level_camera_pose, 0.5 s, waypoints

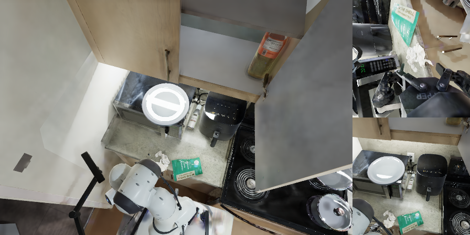R -158 1427 281, 65 49 58, -37 87 -32, 89. Camera 1474, 0 91 42, 100 0 0
R461857320565549558463587468089

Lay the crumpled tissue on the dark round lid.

R466863327566549557463587467088
